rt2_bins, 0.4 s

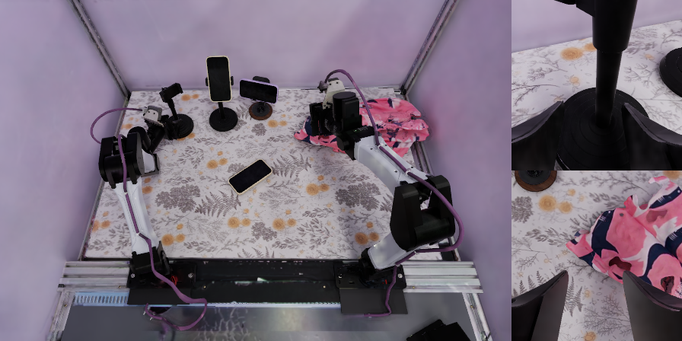R 440 -183 182, 83 23 -51, 27 -96 1, 56. L 564 342 55, 93 -37 2, -37 -93 0, 57. Camera -185 -8 955, 50 3 -87, 1 -100 -3

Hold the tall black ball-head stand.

0 128 128 128 128 128 128 89 129 128 128 128 128 128 90
